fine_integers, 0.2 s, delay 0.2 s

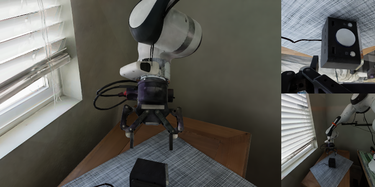R 400 -114 107, -21 67 -71, -95 -31 -1, 87. Camera 255 336 513, 31 -82 -48, -94 -35 0
39972,-11413,10678,-20659,14854,8424,8720

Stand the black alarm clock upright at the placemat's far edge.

39741,-11171,10090,-20117,15438,8181,8720
